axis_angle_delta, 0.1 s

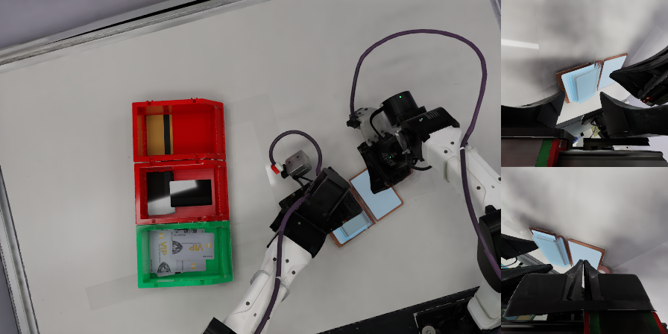R 306 -206 16, -13 40 -91, 28 -86 -42, 0. L 270 -110 35, 14 -41 -90, 28 -86 43, 77. Camera 294 66 1162, 10 -3 -99, -27 -96 0

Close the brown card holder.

right position: -0.7 -0.1 -1.1; rotation: -0.42 0.87 0.23 1.2
left position: 0.5 -1.3 3.8; rotation: -0.94 -0.31 -0.14 6.6; gripper: 7.6
